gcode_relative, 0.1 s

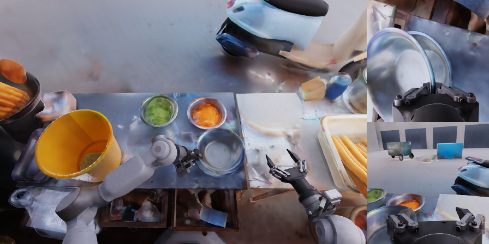R 419 -339 274, 93 24 -28, 24 -97 -2, 90. L 456 -56 109, 22 -51 -83, -31 77 -56, 10. Camera 153 1 974, 50 4 -86, 1 -100 -3

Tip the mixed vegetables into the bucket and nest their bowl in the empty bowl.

T2 G91 G1 X0.9 Y0.0 Z-5.7 A-0.1 B-0.2 C0.0 S0.0
